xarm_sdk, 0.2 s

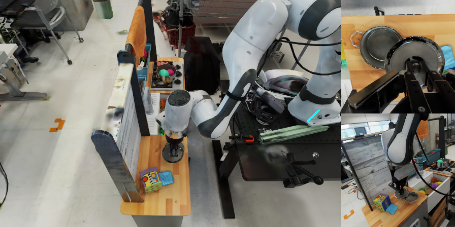R 610 195 111, 3 0 -100, 0 100 0, 18. Camera 620 634 895, 1 -64 -77, -100 -3 1
arm.set_servo_cartesian([609.8, 195.1, 110.7, -179.8, 1.5, -179.9])
arm.set_gripper_position(170)

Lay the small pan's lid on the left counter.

arm.set_servo_cartesian([594.2, 226.5, 123.4, -180.3, 0.0, -180.4])
arm.set_gripper_position(4)
